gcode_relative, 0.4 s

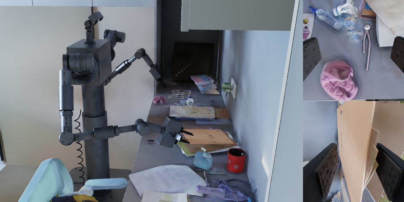R 549 -266 80, 85 35 -39, -36 -15 -92, 39. L 377 433 163, 59 -1 -81, -2 -100 0, 78. Camera 516 -1836 860, -10 93 -34, 99 11 0

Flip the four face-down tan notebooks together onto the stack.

T1 G91 G1 X10.9 Y3.7 Z-14.9 A-4.6 B10.1 C-0.6 S77.6
